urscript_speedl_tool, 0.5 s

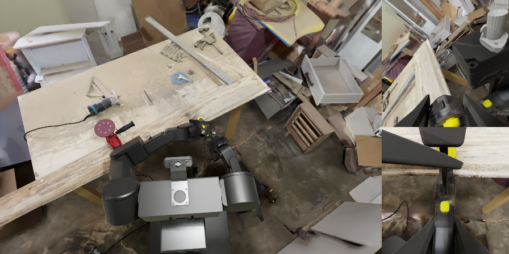R 80 1144 568, -42 56 71, 86 0 51, 21. L 63 1051 603, 77 41 48, 9 68 -73, 42. Camera 1214, -2 87 49, 100 2 0

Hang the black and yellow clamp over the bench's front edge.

speedl(in_tool([-0.002, 0.000, 0.001, 0.00, 0.00, 0.00]), a=5) # right
rq_move(255) # right
speedl(in_tool([0.005, -0.003, -0.002, 0.00, 0.00, 0.00]), a=5) # left
rq_move(255) # left
